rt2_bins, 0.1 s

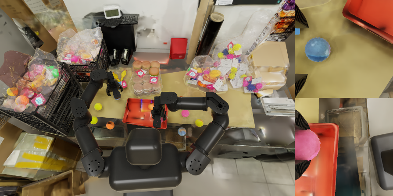R 334 -118 107, -1 -12 -99, 18 98 -12, 47. L 583 219 94, 11 5 -99, -35 94 0, 81. Camera -96 -15 1198, 49 -2 -87, -6 -100 -1

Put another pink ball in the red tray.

0 128 127 118 128 128 128 244 128 128 119 128 128 128 35
